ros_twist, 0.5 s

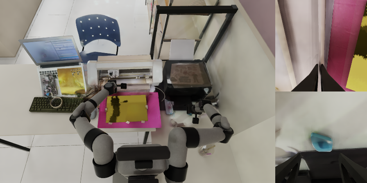R 395 -435 44, 21 -2 -98, 12 99 0, 59. L 573 181 115, 27 0 -96, -96 -1 -27, 4. Camera -89 31 1206, 51 -3 -86, -4 -100 2

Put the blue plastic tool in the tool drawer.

right_twist: {linear: {x: 0.000, y: 0.003, z: -0.046}, angular: {x: 0.00, y: -0.01, z: 0.00}}
right_gripper: {position: 0.044}
left_twist: {linear: {x: 0.001, y: 0.000, z: 0.000}, angular: {x: 0.00, y: 0.00, z: 0.00}}
left_gripper: {position: 0.000}
